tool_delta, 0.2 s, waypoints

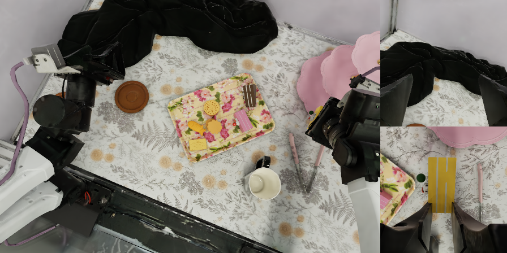R 323 602 128, 27 81 51, 89 0 -46, 24. L -205 507 293, 11 -10 99, 91 -39 -14, 86. Camera 765, 0 98 21, 100 0 0

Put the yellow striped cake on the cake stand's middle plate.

R519513491494505507476
